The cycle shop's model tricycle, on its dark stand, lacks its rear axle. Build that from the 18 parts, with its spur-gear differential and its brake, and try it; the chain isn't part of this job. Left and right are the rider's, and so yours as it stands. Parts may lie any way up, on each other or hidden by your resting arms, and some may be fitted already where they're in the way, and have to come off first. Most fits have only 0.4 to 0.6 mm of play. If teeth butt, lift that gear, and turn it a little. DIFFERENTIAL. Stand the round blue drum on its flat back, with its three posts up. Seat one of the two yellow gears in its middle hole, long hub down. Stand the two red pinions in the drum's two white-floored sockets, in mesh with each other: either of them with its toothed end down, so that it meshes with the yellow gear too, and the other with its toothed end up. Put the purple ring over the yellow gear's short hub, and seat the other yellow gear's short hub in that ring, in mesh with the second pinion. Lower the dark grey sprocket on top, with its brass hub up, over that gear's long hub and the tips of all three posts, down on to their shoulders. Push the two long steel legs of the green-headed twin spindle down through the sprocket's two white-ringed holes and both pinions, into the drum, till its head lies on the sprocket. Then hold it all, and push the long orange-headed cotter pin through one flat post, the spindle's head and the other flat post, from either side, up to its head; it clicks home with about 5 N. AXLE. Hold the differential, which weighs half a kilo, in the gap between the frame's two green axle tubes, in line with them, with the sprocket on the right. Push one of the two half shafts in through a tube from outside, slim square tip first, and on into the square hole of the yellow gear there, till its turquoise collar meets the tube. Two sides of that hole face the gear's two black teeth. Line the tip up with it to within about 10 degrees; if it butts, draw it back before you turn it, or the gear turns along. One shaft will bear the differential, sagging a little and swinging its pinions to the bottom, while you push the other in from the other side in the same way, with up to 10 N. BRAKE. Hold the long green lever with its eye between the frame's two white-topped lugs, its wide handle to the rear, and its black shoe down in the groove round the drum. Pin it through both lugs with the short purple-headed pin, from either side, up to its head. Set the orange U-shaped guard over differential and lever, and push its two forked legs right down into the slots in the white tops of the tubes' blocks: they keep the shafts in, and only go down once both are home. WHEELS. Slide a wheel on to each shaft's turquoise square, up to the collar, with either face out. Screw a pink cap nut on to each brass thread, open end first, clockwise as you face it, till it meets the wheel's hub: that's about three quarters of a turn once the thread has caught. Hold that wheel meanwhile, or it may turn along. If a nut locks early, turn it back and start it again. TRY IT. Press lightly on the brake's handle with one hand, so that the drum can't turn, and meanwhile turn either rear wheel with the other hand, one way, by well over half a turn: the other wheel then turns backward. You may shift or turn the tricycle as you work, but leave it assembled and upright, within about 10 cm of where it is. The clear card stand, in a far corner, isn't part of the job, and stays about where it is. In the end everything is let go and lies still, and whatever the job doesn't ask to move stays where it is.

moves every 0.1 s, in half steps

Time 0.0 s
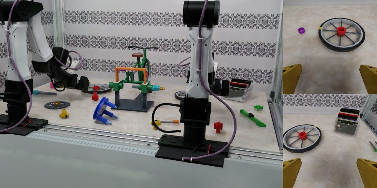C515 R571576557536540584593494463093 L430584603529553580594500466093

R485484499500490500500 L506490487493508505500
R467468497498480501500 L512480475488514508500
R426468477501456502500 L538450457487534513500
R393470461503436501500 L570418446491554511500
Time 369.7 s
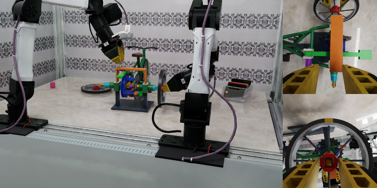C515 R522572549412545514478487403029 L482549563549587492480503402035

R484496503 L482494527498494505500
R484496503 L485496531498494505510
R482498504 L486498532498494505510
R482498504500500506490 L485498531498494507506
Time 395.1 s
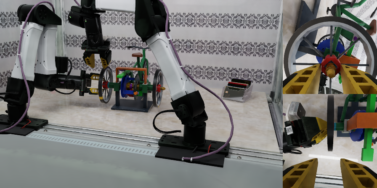C515 R462552545506594534598501479036 L466572563599511508508404527029

L506500498
L504500499
L506500498
L504500499
L504500499
L504500499
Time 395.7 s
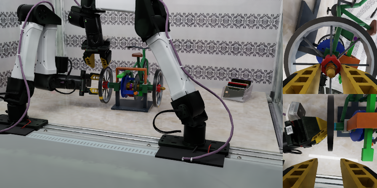C515 R462552545506594534598501479036 L466572563599511508508404527029

L502500499498502501514
L502500499500500500507
L501502496500502500506
L501502491500504500500
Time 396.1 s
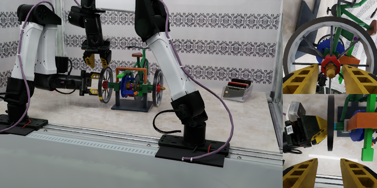C515 R462552545506594534598501479036 L466572563599511508508404528036

L479508495497504503500
L457514498496502506500
L444516504497504510500
L439516506498506513500
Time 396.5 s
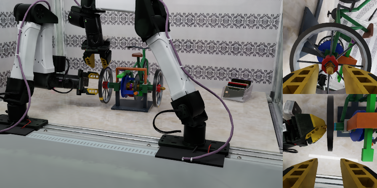C515 R462552545506594534598501479036 L462572565599512509509405528036

L448518501501510515500
L457522498500514517500
L463524502500516519500
L461524505499516522500
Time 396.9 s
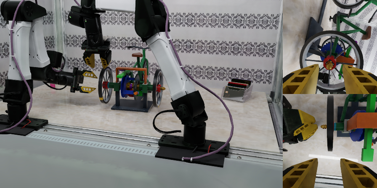C515 R462552545506594534598501479036 L456572569598519507517404524036

L460524506499516522500
L459526504498516524500
L456528502498516524500
L453526499498518526500
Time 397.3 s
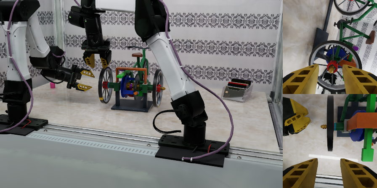C515 R462552545506594534598501479036 L452573575595531504530406518036

L446524504500520530500
L441528506497522535500
L424536524497524547500
L408542534497526558500
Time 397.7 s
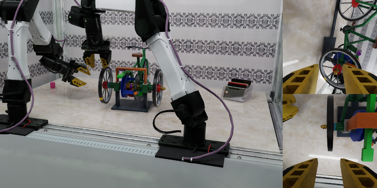C515 R462552545506594534598501479036 L445572586588548500547412506036

L389538553503532569500
L377536562503536577500
L370534566503540583500
L365536564500540587500
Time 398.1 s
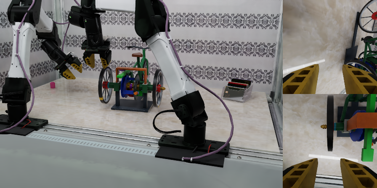C515 R462552545506594534598502479036 L430572608564577501576437485036

L361536563498538587500
L355538563497536588500
L353538566497534590500
L356538567497534590500
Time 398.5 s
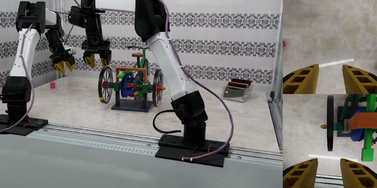C515 R462552545506594534598502479036 L414572628527596507591477465036

L364538572499530583500
L373538580502526578500
L395558540492520558500
L416580502481512543500
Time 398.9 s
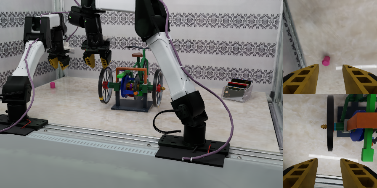C515 R462552545506594534598502479036 L401574646496598519588513455036

L438574467473506526500
L452560472478504516500
L462552475480502509500
L468542481483500506500
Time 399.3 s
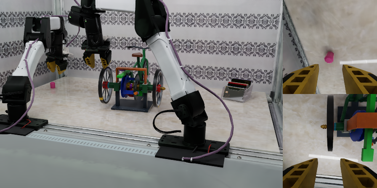C515 R462552545506594534598502479036 L398577643489598514586516452036

L469538483485500505500
L471538483484500503500
L473534484486500503500
L483524487490500501500
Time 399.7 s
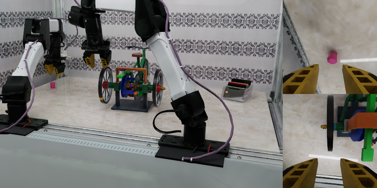C515 R462552545506594534598502479036 L394581643488599511586516452036

L494512489494500500500
L503504490
L505504490
L505504490
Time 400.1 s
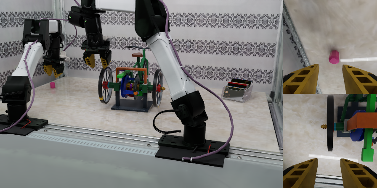C515 R462552545506594534598502479036 L393582643487599510586516452036

L506504492
L505498496
L504496499
L502496499
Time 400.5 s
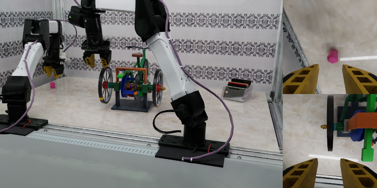C515 R462552545506594534598502479036 L393583642487599508586515451036

L503496501
L503496501
L503496501
L501496502
L500496500
L500496500
L500496500
L499494503
L499492504
L501492504
R501518515502502499494 L503506503504492501500
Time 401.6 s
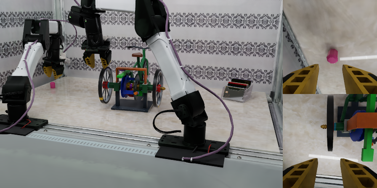C515 R462552545506594533598501479034 L393583641487599507586515451036

R503530522502502499494 L503518503506488500500
R505540528502502499500 L504524505508482499500
R503528528 L504504518515486499500
R502522525 L503488527519490500500
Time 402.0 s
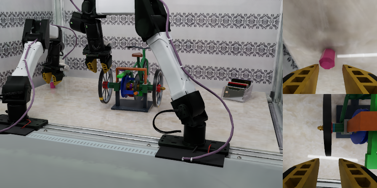C515 R463557547507594533597500477030 L393590638486599501589513456036

R500522519 L502488525516492499500
R505526515502500499500 L501490521515494499500
R505520515 L502494518513494500500
R506512517 L499494515511496501500
